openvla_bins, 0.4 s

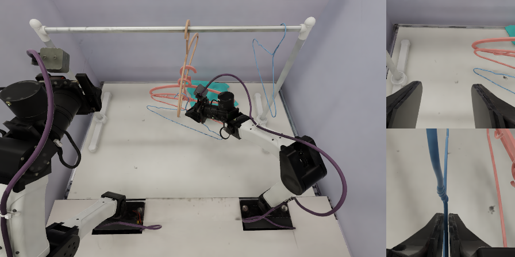R -21 -69 790, -90 -22 37, 39 -78 49, 4. L -289 -106 501, -3 -74 67, 100 -1 3, 44. Camera 851, 2 -52 -86

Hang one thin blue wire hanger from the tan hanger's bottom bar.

128 128 128 128 128 128 0 128 128 128 128 128 128 129
